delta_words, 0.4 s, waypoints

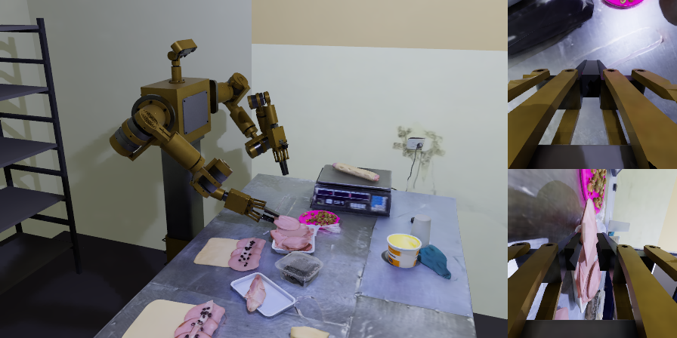R 92 859 1741, 92 33 -22, 32 -95 -8, 21. L 155 770 2065, 24 94 -23, -68 0 -73, 0. Camera 914, 0 34 94, 100 0 0

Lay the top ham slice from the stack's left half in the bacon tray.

R left 9 up 1 away 1 tipnear 1 tipright 3 close 17 L right 0 tipaway 0
